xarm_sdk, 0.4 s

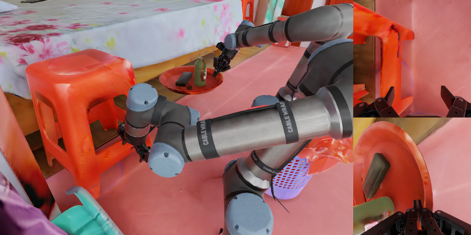R 296 -540 232, 41 39 -83, -58 -59 -56, 5. L 415 183 203, 33 -23 -92, -88 27 -38, 87. Camera 49 693 761, 30 -77 -56, -93 -37 0
right.set_servo_cartesian([295.9, -539.8, 232.0, -145.9, -0.7, -45.4])
right.set_gripper_position(46)
left.set_servo_cartesian([415.2, 183.4, 202.7, -157.4, -6.3, -109.8])
left.set_gripper_position(848)

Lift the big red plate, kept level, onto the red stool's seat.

right.set_servo_cartesian([359.6, -453.0, 363.7, -146.0, -1.4, -36.5])
right.set_gripper_position(1)
left.set_servo_cartesian([415.2, 183.4, 202.8, -157.4, -6.4, -109.8])
left.set_gripper_position(842)
